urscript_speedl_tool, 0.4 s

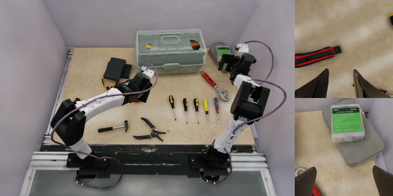R 488 838 692, 9 38 92, 100 0 -10, 92. L -24 843 479, 25 76 61, 91 3 -41, 42. Camera 975, 1 88 48, 100 -1 0

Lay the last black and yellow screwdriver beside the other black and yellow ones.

speedl(in_tool([0.000, 0.000, 0.000, 0.00, 0.00, 0.00]), a=5) # right
rq_move(0) # right
speedl(in_tool([0.000, 0.001, 0.000, 0.00, -0.01, -0.01]), a=5) # left
rq_move(140) # left
